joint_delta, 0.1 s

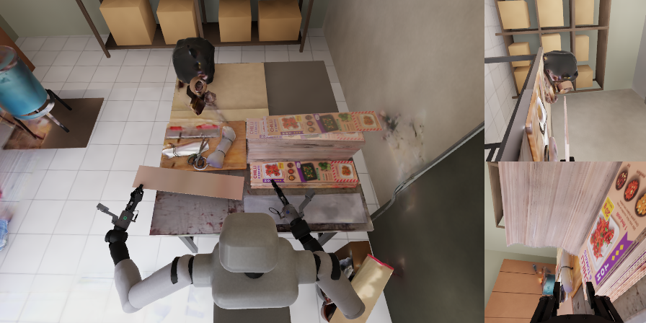R joints -28 31 -11 -131 98 -5 -16, 416 -123 111, 92 38 -15, -6 -23 -97, 33. L joints 20 49 -22 -65 -121 47 -34, 436 539 82, 95 -31 6, -7 -3 100, 3. Camera -122 25 1222, 52 0 -86, -2 -100 -2

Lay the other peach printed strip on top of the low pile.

R524574538550515615611501 L526519473431526515458497
